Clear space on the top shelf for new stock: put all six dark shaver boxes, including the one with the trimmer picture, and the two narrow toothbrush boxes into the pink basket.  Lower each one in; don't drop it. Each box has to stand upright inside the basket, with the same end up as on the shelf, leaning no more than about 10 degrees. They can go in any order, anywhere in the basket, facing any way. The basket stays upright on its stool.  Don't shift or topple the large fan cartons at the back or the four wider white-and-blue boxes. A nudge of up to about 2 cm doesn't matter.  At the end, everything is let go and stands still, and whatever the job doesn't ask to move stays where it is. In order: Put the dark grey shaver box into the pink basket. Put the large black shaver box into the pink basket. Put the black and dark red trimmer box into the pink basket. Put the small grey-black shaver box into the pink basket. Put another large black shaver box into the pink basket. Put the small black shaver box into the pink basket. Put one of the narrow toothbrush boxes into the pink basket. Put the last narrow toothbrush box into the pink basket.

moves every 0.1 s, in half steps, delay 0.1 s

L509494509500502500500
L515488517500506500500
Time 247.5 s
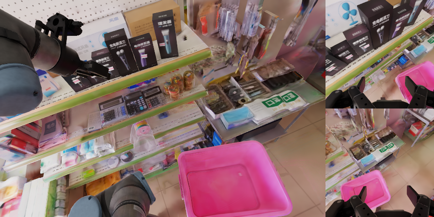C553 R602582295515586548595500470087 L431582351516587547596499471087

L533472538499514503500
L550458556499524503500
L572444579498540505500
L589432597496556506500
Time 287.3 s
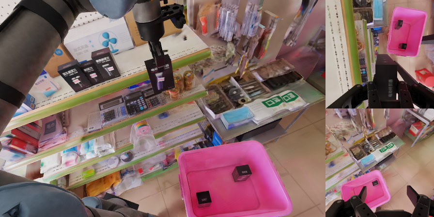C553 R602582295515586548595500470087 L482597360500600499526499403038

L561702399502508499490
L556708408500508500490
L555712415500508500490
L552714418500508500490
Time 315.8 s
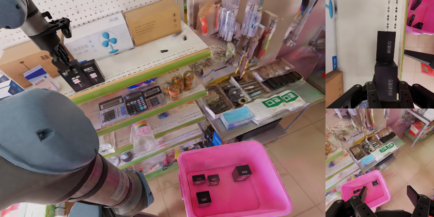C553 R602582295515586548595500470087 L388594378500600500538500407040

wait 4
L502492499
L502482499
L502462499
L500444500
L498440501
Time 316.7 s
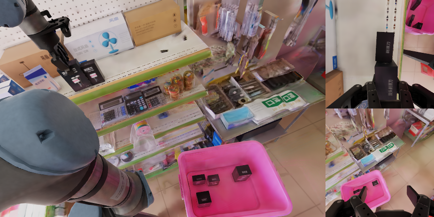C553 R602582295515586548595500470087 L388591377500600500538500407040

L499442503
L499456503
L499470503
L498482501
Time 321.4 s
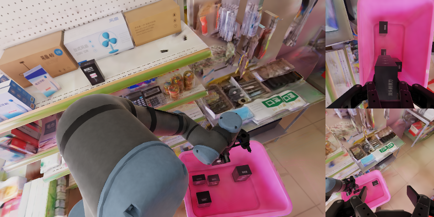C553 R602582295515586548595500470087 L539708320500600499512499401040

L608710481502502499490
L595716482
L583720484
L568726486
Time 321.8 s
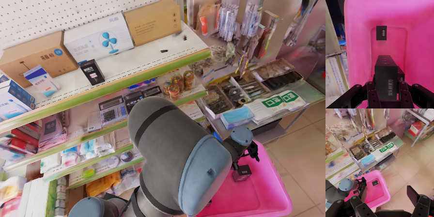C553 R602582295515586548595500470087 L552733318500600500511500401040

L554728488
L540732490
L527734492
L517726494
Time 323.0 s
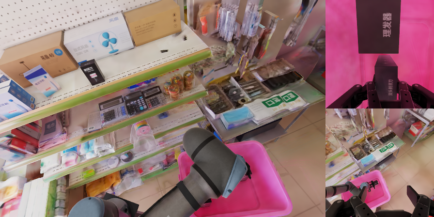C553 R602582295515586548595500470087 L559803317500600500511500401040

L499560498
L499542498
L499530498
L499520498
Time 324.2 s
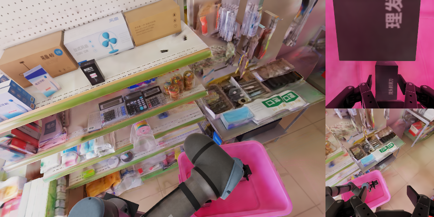C553 R602582295515586548595500470087 L559812317500600500511500401060

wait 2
L500486500
L500472500
L502440499
L505410502
L504370503
L504338503
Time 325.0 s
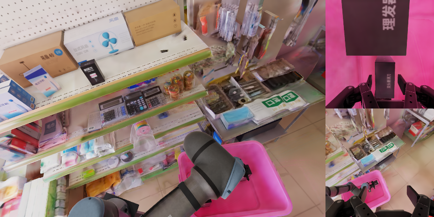C553 R602582295515586548595500470087 L559805316500600500511500401060

L499308503
L495288504
L485276505
L476270509
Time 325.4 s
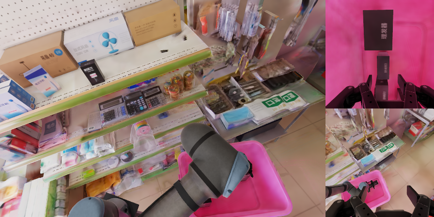C553 R602582295515586548595500470087 L559782317500600500511500401060

L462268513
L452268516
L440272519
L431274521
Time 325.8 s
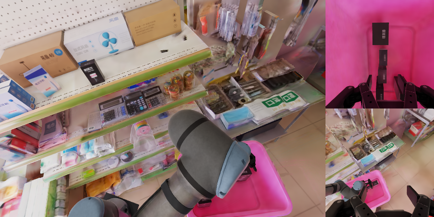C553 R602582295515586548595500470087 L555754318500600500511500401060

L418280523
L411282526501498497500
L401288529
L393292530
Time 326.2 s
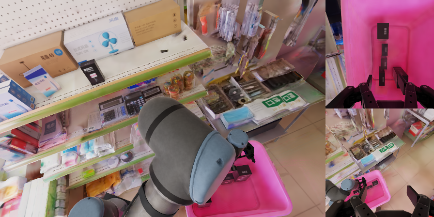C553 R602582295515586548595500470087 L545728321501600500511500401060

L383296533500496496506
L377300535500496496506
L371306536500496496506
L366310538502496495506
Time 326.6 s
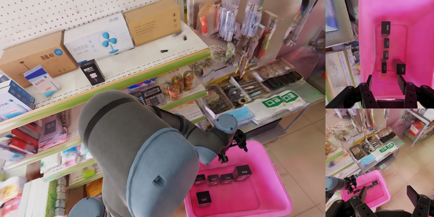C553 R602582295515586548595500470087 L531704325502600500513500401066

L361314538502496495500
L359316539501496493500
L358316540501496493500
L358316540501496493500
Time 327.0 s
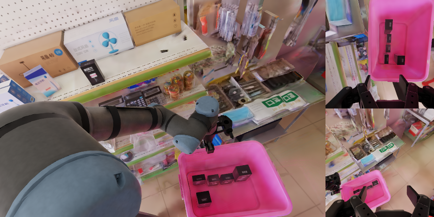C553 R602582295515586548595500470087 L515681330505600501514500401066

L357318538501494493500
L357318538501494493500
L357318538501494493500
L357316538501494493500
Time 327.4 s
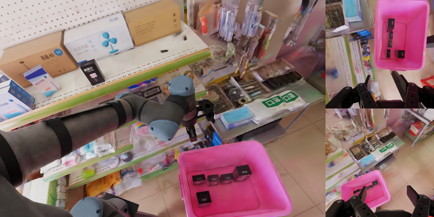C553 R602582295515586548595500470087 L498660335507600501517500401066

L358314540501494493500
L357314538502496495500
L357316538502496495500
L355316539502496495500
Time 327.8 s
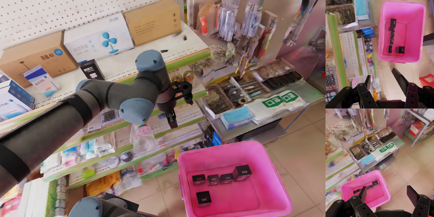C553 R602582295515586548595500470087 L481638341510599502519500402066

L354318542501496493500
L353320544501494493500
L351322550501494493500
L348326553502494495500
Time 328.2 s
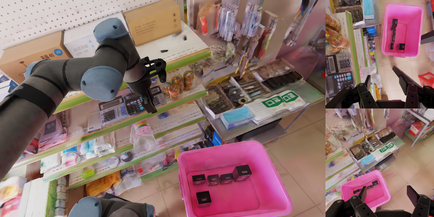C553 R602582295515586548595500470087 L464616346513599502521500402066

L345332561502496495500
L343338566502496495500
L339352580502496495500
L335364590
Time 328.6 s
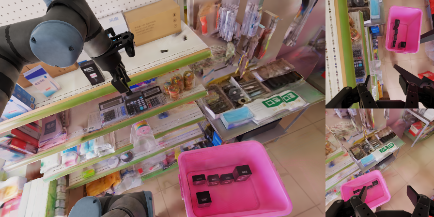C553 R602582295515586548595500470087 L445597354515599503523500403066

L334392608
L335418623501498497500
L347452626
L360478627
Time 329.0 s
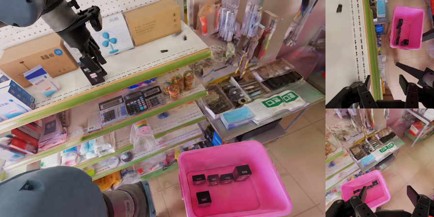C553 R602582295515586548595500470087 L426584368516599504524500403066

L384502611
L402518597
L429526571
L450530550
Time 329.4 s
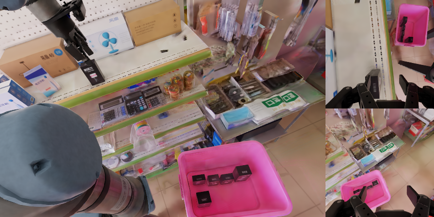C553 R602582295515586548595500470087 L412585381517599504524500403066

L470524530
L483516517
L491508509
L495504503
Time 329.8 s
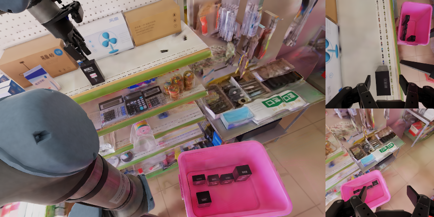C553 R602582295515586548595500470087 L409588384517599504524500403066

hold
hold
hold
hold
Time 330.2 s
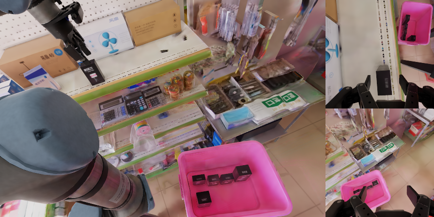C553 R602582295515586548595500470087 L408588385517599504524500403066

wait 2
L493502499500498500500
L485506496500496500500
L480526496500490500500
L479544497500484500500
L483556497500486500500
L488562499500490500500
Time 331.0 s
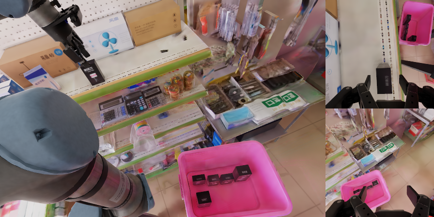C553 R602582295515586548595500470087 L406591384516599504528500404066

L493554499500494500500
L496546500
L498530501500498500460
L500518500500498500460
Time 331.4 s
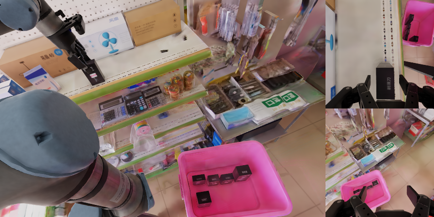C553 R602582295515586548595500470087 L405598384516599505530500405066

L500510500500498500460
hold
L500502500502500499460
L500500500502500499463
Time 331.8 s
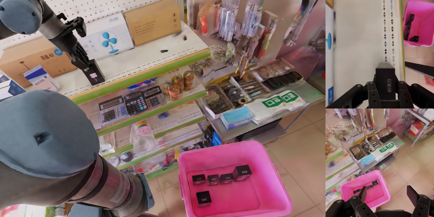C553 R602582295515586548595500470087 L405599384516599505531500405036

L500500500500500500464
L500500500500500500464
L501500502500500500464
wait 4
L500492500
L500482500
L500462500
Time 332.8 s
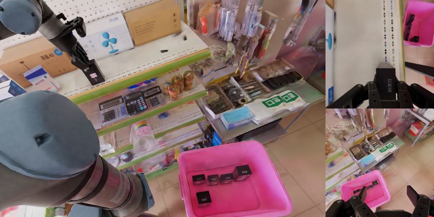C553 R602582295515586548595500470087 L405598384517598505531500405035

L500444500
L501440502
L501442502
L501458502
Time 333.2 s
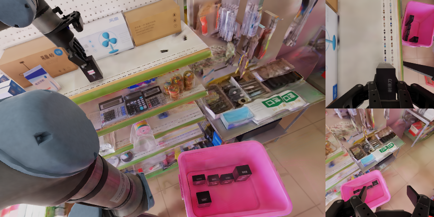C553 R602582295515586548595500470087 L405592384517598505531500405035

L500472500
L500484500
L500492500
L500496500
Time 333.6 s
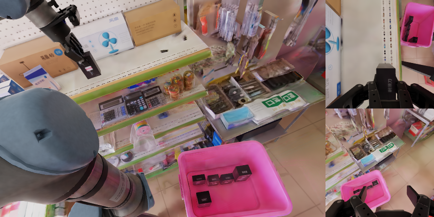C553 R602582295515586548595500470087 L405589384517598505531500405035

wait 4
L513500494
L525500488
L555498472
L583496459
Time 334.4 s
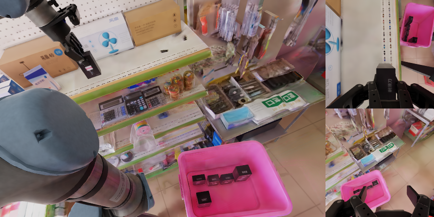C553 R602582295515586548595500470087 L407589383517598505531500405035

L620496440
L648496424
L675508412
L692518402
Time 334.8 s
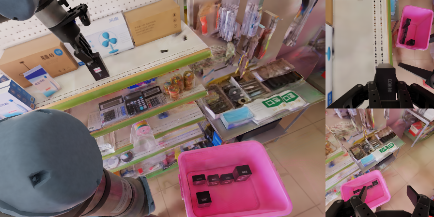C553 R602582295515586548595500470087 L422588376517598505531500405035

L700538398500502500490
L702556395
L699578396500504500490
L695594398
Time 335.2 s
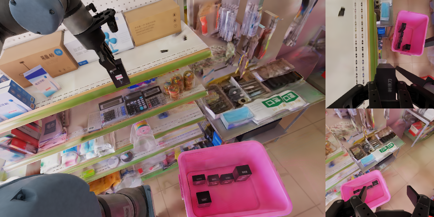C553 R602582295515586548595500470087 L446593364517598505530499405035

L688610401500506500490
L683622404500506500490
L677634406500508500490
L672644409502508499490
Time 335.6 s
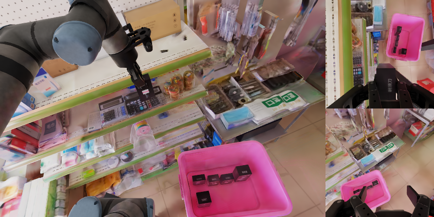C553 R602582295515586548595500470087 L468606353517598504528499404035

L668652411502508499490
L664656411502508499490
L662660411500508500490
L660662412500508500490
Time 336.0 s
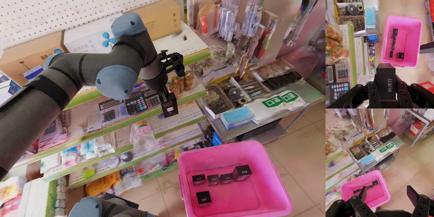C553 R602582295515586548595500470087 L489624343517598504525500403035

L658662413500508500490
L659664415500508500490
L659664415500508500490
L659664415500508500490
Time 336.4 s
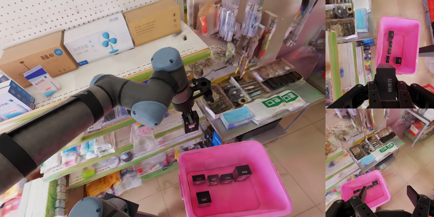C553 R602582295515586548595500470087 L508644333517598503521500402035

L658664413500508500490
L658664413500508500490
L658664413500508500490
L658664413500508500490
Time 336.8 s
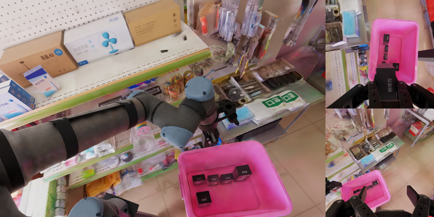C553 R602582295515586548595500470087 L527663324517598503518500402035

L658664413500508500490
L659664415500508500490
L655668417500506500490
L652672418500506500490
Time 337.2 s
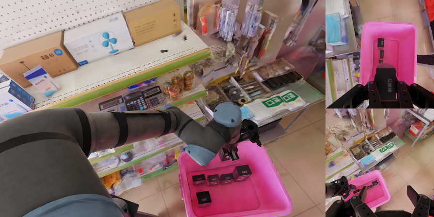C553 R602582295515586548595500470087 L546683314517598502515499401035

L645678423502506499490
L640684426502506499490
L631692430
L624698434
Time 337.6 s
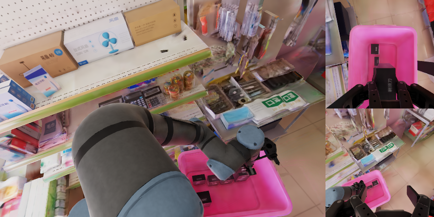C553 R602582295515586548595500470087 L564704305517598502512500401035

L613706439500504500490
L604712443
L591720449
L580726454
